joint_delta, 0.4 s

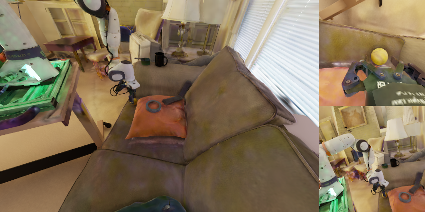R joints 10 81 2 -106 17 188 17, 442 64 27, 1 -1 -100, 40 92 -1, 89. Camera 355 -744 685, 28 68 -68, 93 -37 1

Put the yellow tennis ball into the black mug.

R496517500523488488500446
